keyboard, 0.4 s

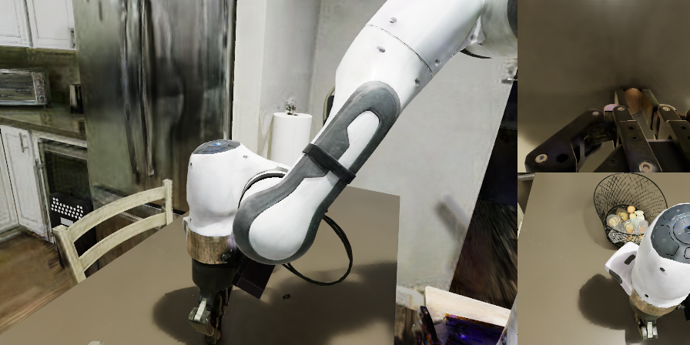R -54 466 465, 0 100 1, -30 0 -95, 20. Camera 481, 2 33 95, 100 -6 0

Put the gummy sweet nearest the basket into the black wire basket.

> d4 r65 w14 x20
